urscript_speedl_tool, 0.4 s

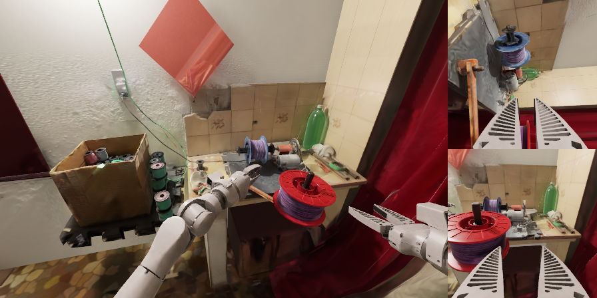R 448 435 425, -11 33 94, 99 0 11, 76. L 133 409 610, 63 8 77, 12 -99 1, 31. Base. Camera 613, 0 45 89, 100 0 0

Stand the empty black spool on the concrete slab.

speedl(in_tool([0.053, 0.004, -0.002, -0.06, 0.04, 0.02]), a=5) # right
rq_move(92) # right
speedl(in_tool([0.016, -0.009, -0.033, 0.01, 0.05, -0.02]), a=5) # left
rq_move(188) # left
set_base([0.000, 0.000, 0.000])
